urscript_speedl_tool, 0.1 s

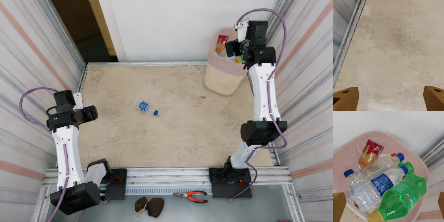R 327 545 654, 16 49 86, 92 -38 4, 92. L -379 725 394, -17 83 53, 95 0 30, 63. Camera 962, -1 87 49, 100 1 0

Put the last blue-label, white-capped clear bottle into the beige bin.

speedl(in_tool([0.021, -0.009, -0.016, 0.16, -0.15, 0.62]), a=5) # right
rq_move(0) # right
speedl(in_tool([0.000, 0.000, 0.000, 0.00, 0.00, 0.00]), a=5) # left
rq_move(79) # left
